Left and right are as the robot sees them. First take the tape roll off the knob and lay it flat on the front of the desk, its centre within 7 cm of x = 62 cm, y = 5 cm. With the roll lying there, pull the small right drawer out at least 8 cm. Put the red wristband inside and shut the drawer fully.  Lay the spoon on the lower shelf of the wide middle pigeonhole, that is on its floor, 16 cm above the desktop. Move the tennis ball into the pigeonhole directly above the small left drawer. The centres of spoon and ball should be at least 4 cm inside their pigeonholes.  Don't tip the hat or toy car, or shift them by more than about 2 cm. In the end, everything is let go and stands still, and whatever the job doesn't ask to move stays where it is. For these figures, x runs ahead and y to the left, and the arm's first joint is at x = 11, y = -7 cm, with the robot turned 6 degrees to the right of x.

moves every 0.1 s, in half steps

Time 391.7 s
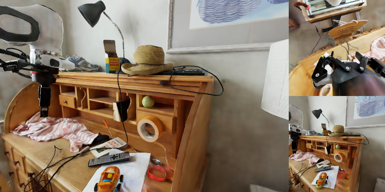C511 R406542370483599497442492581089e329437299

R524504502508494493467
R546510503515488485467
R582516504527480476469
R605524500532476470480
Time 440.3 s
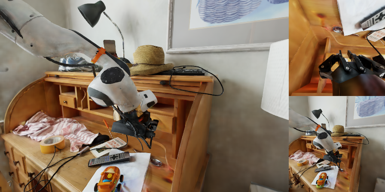C511 R504573399531577555412502547037e384469341

R522660460467478523540
R523652487472482519533
R522638501475484516523
R516590504484490512513
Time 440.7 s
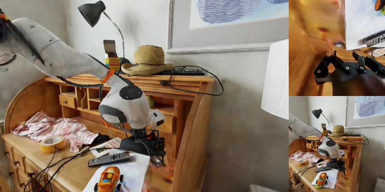C511 R506593395521586547408501540070e391481345

R512546502491494509500
R506512497497496505500
R500494496497496505500
R495492493499498506500
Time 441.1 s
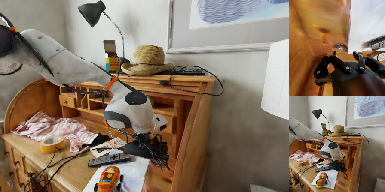C511 R508599396520588544408502538074e394488346

R491494491499498506500
R490498492499498506500
R489500494
R492498498
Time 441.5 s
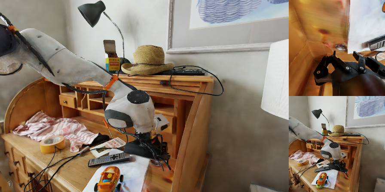C511 R508599396517588543407500537074e394487346

R496498500
R498496499
R498496499
R498496499
R498496499
R498496499
hold
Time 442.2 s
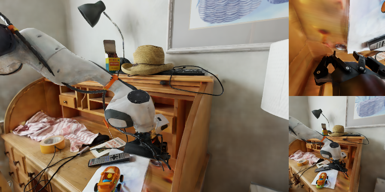C511 R508599395517588543407500537074e394487346

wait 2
R496502500
R496502500
R502518508492496502500
R507534515483494507500
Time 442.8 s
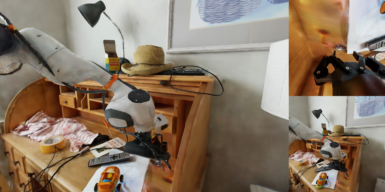C511 R507599395515589542407499536074e394488346

R517552523477492508500
R528566529474492506500
R532574529478494502500
R531576526485496499500
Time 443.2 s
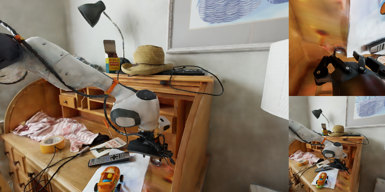C511 R507605397509594534406497533074e396495348

R527566522490498497500
R523554517493498496500
R521534516496498495500
R519520515
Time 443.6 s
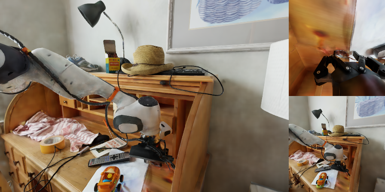C511 R508611398509595531405498532074e397502349

R516512513
R515510510
R513512509
R511512508
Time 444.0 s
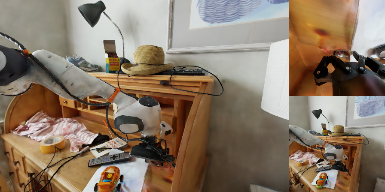C511 R510612399510595531405499532074e398503349

R507510508
R503506506
R502500505
hold
